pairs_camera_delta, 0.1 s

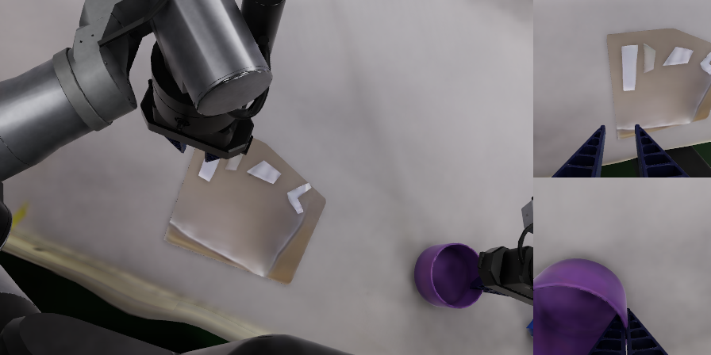R 313 161 949, -33 17 93, 90 37 25, 4. L -85 -33 771, -11 27 96, 94 35 1, 30. Camera 840, 32 -15 -94

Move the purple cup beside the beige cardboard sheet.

R: position x=+1 y=-1 z=-7 grip=-4 | L: position x=+0 y=+0 z=+0 rotation rx=+0.0 ry=+0.1 rz=+0.0 grip=-1
